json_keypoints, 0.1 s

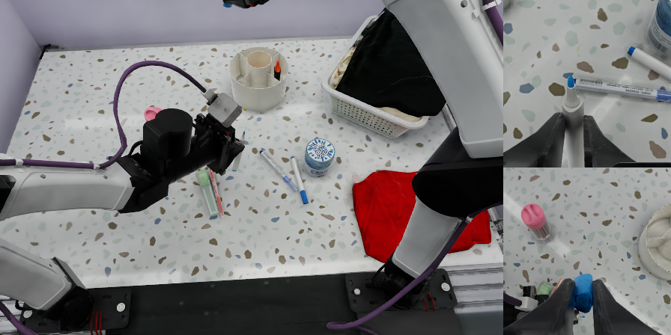R 319 -16 437, 67 59 -46, 66 -75 1, 12. L 287 -11 122, 63 -71 -32, -75 -66 1, 11. Camera -136 -21 718, 52 -2 -85, -6 -100 -1
{"right": {"points": [238.9, -86.6, 492.1, 308.1, -4.4, 436.4, 329.4, -28.2, 436.8]}, "left": {"points": [212.4, 74.2, 159.9, 275.9, -21.4, 121.8, 298.9, -1.1, 121.4]}}

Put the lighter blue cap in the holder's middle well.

{"right": {"points": [282.0, -86.4, 483.2, 362.6, -13.4, 431.6, 374.6, -29.4, 431.6]}, "left": {"points": [231.2, 71.3, 171.1, 309.5, -15.4, 141.8, 323.2, -0.9, 142.2]}}
